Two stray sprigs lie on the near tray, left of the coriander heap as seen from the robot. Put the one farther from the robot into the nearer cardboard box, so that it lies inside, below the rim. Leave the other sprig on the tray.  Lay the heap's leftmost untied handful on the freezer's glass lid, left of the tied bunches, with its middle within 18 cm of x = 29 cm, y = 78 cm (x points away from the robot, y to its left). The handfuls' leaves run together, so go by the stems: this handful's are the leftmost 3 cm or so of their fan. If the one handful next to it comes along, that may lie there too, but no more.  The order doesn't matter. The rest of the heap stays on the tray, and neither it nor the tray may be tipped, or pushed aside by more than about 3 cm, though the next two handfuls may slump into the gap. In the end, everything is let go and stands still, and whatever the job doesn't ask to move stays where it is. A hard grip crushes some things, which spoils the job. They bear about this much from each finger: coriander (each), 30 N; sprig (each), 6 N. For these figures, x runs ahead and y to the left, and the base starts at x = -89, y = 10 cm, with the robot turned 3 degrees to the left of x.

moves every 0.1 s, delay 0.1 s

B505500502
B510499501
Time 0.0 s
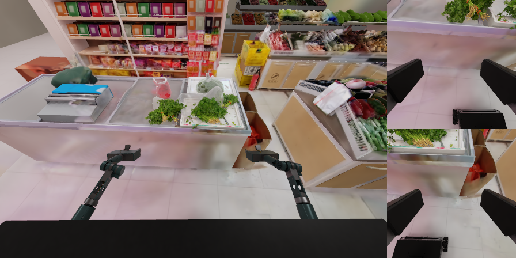C548 R602692371499570571600500501080e607643234 L401690373502568573600497500080e395643235 E500548

B514498500
B518498500
B518497500
B519497499
B519497499
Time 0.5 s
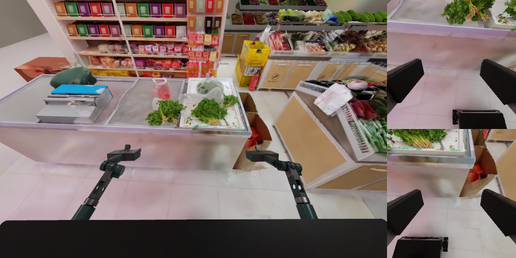C548 R602692371499570571600500501080e607643233 L401690373502568573600497500080e395643234 E500548

B519497499
B519498499
B518498500
B518497500
B518497499
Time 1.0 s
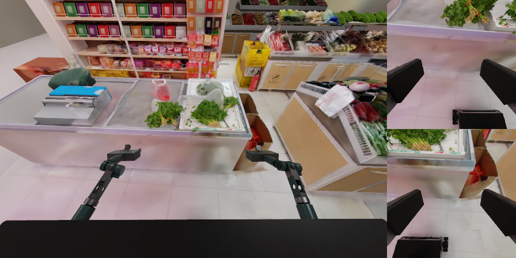C548 R602692371499570571600500501080e607643233 L401690373502568573600497500080e395643234 E500548

B518497499
B519497499
B519497499
B519497499
B518497499
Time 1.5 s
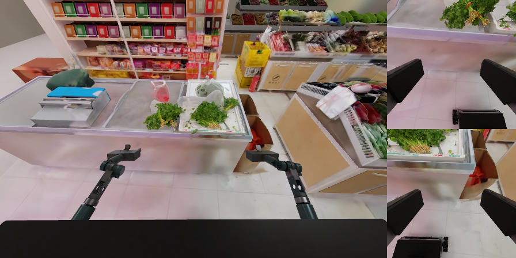C548 R602692371499570571600500501080e607643233 L401690373502568573600497500080e395643234 E500548

B518497499
B518497499
B518497499
B519498499
B519498499
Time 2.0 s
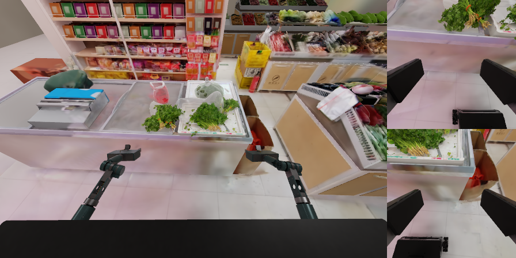C548 R602692371499570571600500501080e607643233 L401690373502568573600497500080e395643234 E500548

B519498499
B519497499
B518497499
B518497499
B518497499
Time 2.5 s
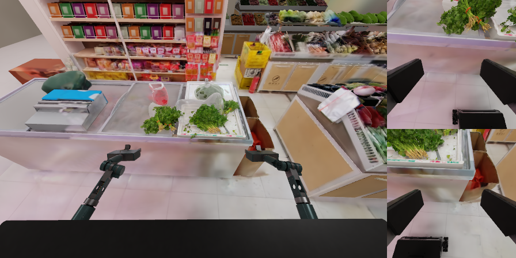C548 R602692371499570571600500501080e607643233 L401690373502568573600497500080e395643234 E500548

B518497499
B519497499
B519497499
B519497499
B519497499
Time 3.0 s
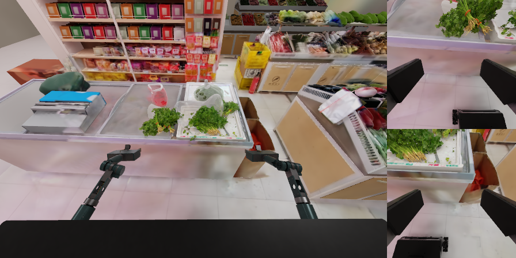C548 R602692371499570571600500501080e607643233 L401690373502568573600497500080e395643234 E500548

B518497499
B518497499
B518497499
B518497499
B519497499
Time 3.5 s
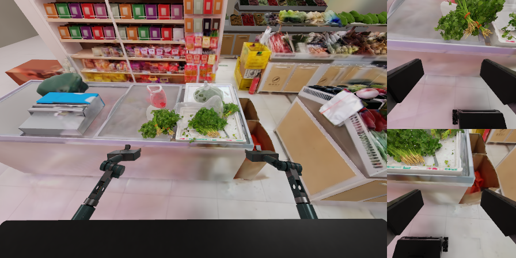C548 R602692371499570571600500501080e607643233 L401690373502568573600497500080e395643234 E500548

B519498499
B519498499
B519497499
B518497499
B518497499
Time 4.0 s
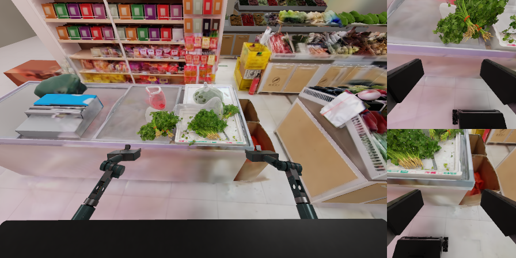C548 R602692371499570571600500501080e607643233 L401690373502568573600497500080e395643234 E500548

B518497499
B518497499
B519497499
B519497499
B519497499
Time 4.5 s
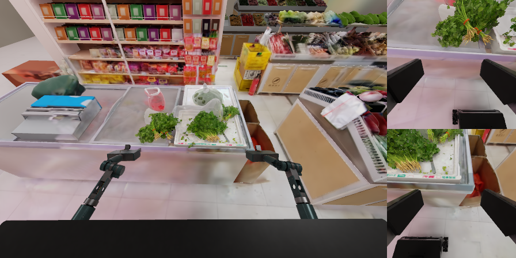C548 R602692371499570571600500501080e607643233 L401690373502568573600497500080e395643234 E500548

B519497499
B518497499
B518498499
B518498499
B518498499
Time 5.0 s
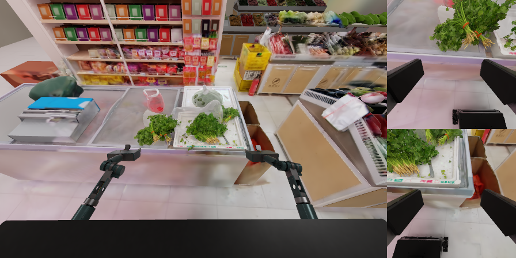C548 R602692371499570571600500501080e607643233 L401690373502568573600497500080e395643234 E500548

B519497499
B519497499
B519497499
B519497499
B518497499
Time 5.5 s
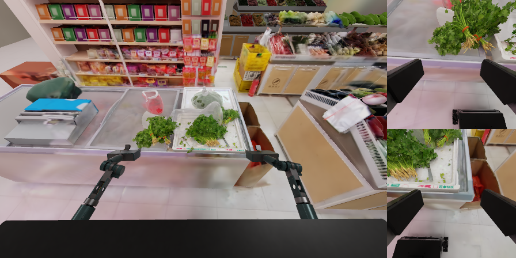C548 R602692371499570571600500501080e607643233 L401690373502568573600497500080e395643234 E500548

B518497499
B518497499
B518497499
B519497499
B519497499
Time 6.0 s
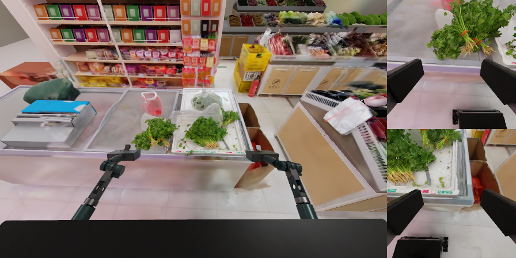C548 R602692371499570571600500501080e607643233 L401690373502568573600497500080e395643234 E500548

B519497499
B519497499
B518497499
B518497499
B518498499
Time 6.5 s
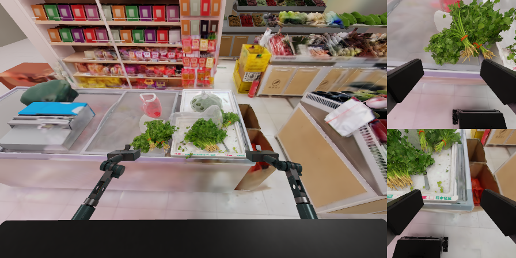C548 R602692371499570571600500501080e607643233 L401690373502568573600497500080e395643234 E500548

B518498499
B519498499
B519497499
B519497499
B519497499
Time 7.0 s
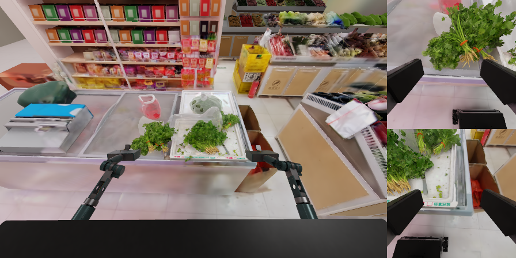C548 R602692371499570571600500501080e607643233 L401690373502568573600497500080e395643234 E500548

B518497499
B518497499
B518497499
B518497499
B519497499
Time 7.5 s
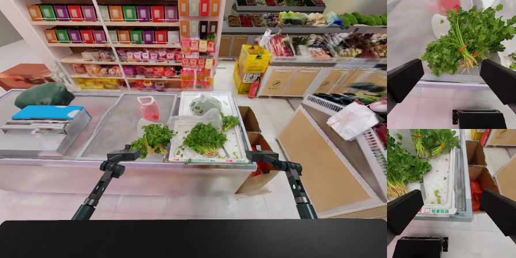C548 R602692371499570571600500501080e607643233 L401690373502568573600497500080e395643234 E500548

B519497499
B519497499
B519497499
B518497499
B518497499
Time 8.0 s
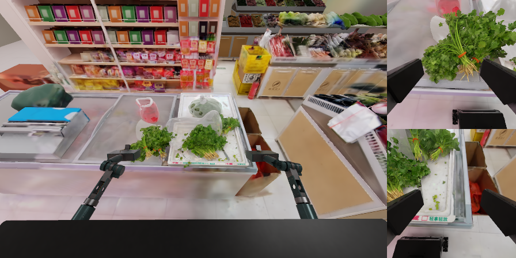C548 R602692371499570571600500501080e607643233 L401690373502568573600497500080e395643234 E500548

B518497499
B519498499
B519498499
B519498499
B519497499
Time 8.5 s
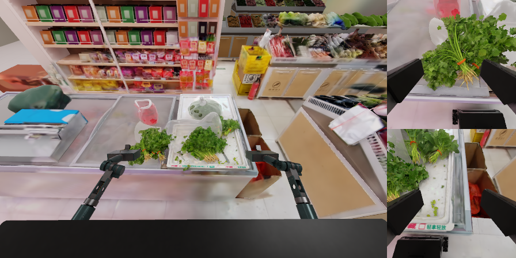C548 R602692371499570571600500501080e607643233 L401690373502568573600497500080e395643234 E500548

B518497499
B518497499
B518497499
B518497499
B519497499
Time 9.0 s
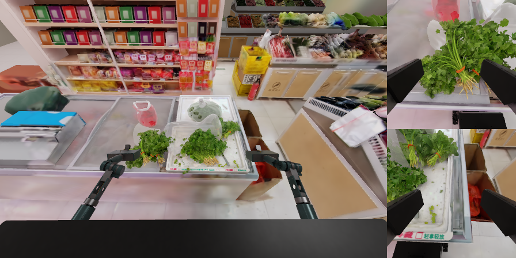C548 R602692371499570571600500501080e607643233 L401690373502568573600497500080e395643234 E500548

B519497499
B519497499
B519497499
B518497499
B518497499
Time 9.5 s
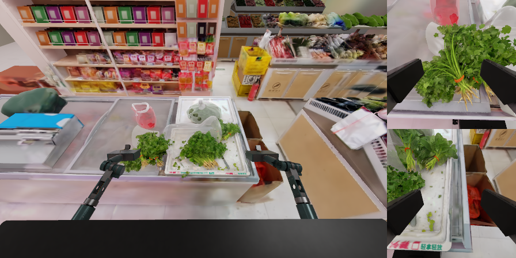C548 R602692371499570571600500501080e607643233 L401690373502568573600497500080e395643234 E500548

B518497499
B518497499
B519497499
B519498499
B519498499
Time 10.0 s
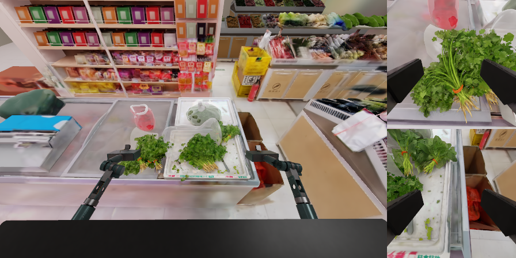C548 R602692371499570571600500501080e607643233 L401690373502568573600497500080e395643234 E500548

B519498499
B518497499
B518497499
B518497499
B519497499
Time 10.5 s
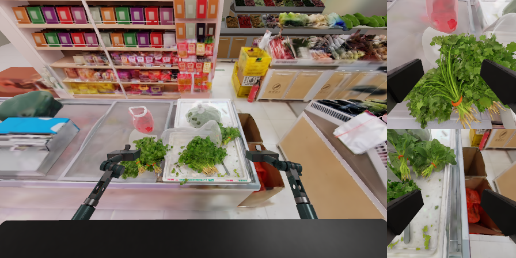C548 R602692371499570571600500501080e607643233 L401690373502568573600497500080e395643234 E500548

B519497499
B519497499
B519497499
B518497499
B518497499
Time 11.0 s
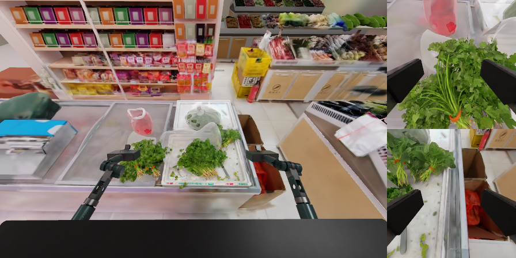C548 R602692371499570571600500501080e607643233 L401690373502568573600497500080e395643234 E500548

B518497499
B518497499
B519497499
B519497498
B519498499
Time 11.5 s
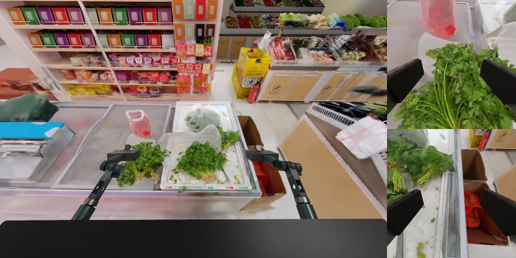C548 R602692371499570571600500501080e607643233 L401690373502568573600497500080e395643234 E500548

B519498499
B518498499
B518497499
B518497499
B518497499
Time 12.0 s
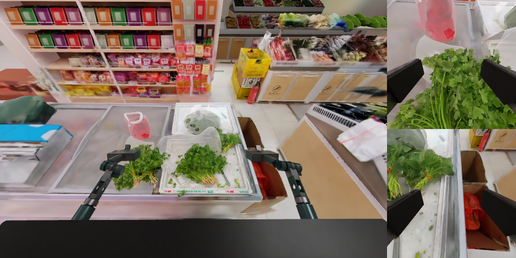C548 R602692371499570571600500501080e607643233 L401690373502568573600497500080e395643234 E500548

B514498499
B509498499
hold
hold
hold
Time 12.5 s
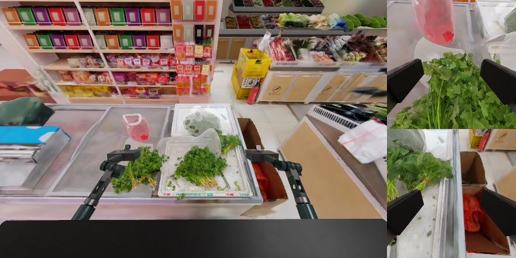C548 R602692371499570571600500501080e607643233 L401690373502568573600497500080e396643234 E500548

hold
L505500497499499499500
L511499495498498499500
L525498491497495498500
L536498486496493496500
L549497481494491494492e536499495
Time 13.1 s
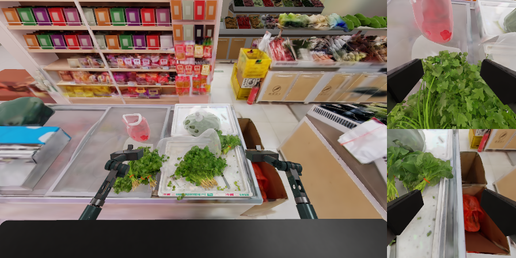C548 R602692371499570571600500501080e607643233 L411689370499571570600494507080e407643233 E500548

L556496478493490494492e535498497
L559496477493490495493
L559496476492489494495
L560496477492490493494e531493503
L559495477492490494495e511498509
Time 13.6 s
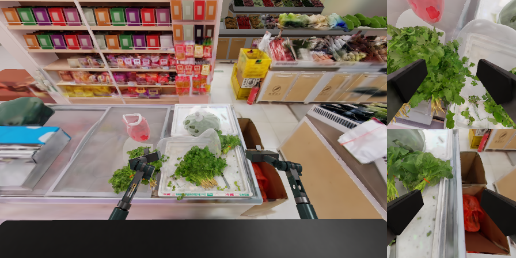C548 R602692371499570571600500501080e607643233 L441687356494582558594486530066e427640233 E500548

L558495478493490495494
L558495479493490495495
L559495478493490495494e500500528
L558494479494490495495e498499534
L557494479493491495494
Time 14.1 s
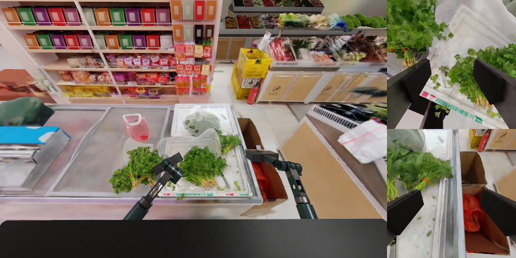C548 R602692371499570571600500501080e607643233 L472685343491590543584483552058e432638244 E500548

L556493479493490495495
L556493480494490495494e502489549
L555493481494491496495e503483555
L545494486495492497495
L537494489496494497500
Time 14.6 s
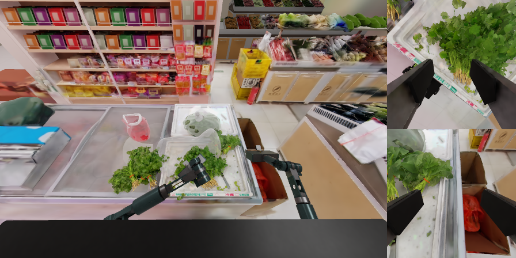C548 R602692371499570571600500501080e607643233 L502684330493596528570485569047e434633266 E500548

L522495494498497498500
L509497500
L507499498500499500500
L506499498499498500500
L503499500
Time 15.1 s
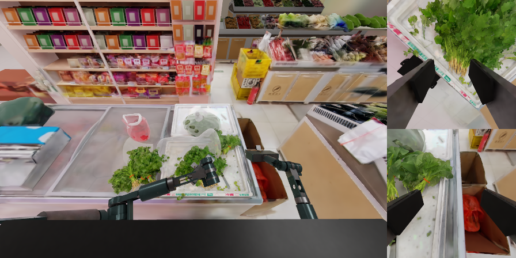C548 R602692371499570571600500501080e607643233 L509682327494597524567486573046e436628276 E500548

hold
hold
hold
R500507500e500507500 L500507500e499507500
R500514500e500514500 L500514500e499514500
R500518500e500516500 L501518500e499517499
